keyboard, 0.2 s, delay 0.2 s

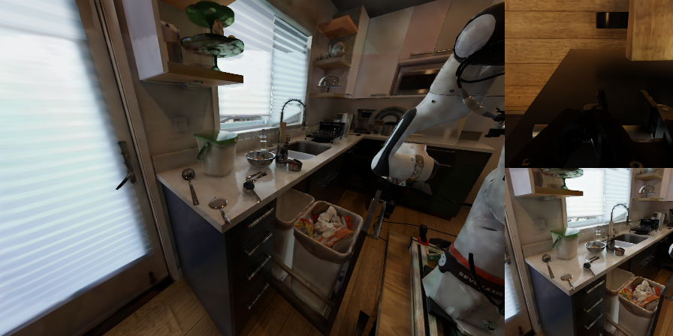R 649 478 626, 1 100 0, -69 1 -73, 36. Camera 377, 0 37 93, 100 -1 0

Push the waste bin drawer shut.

> a27 w24 i1 j3
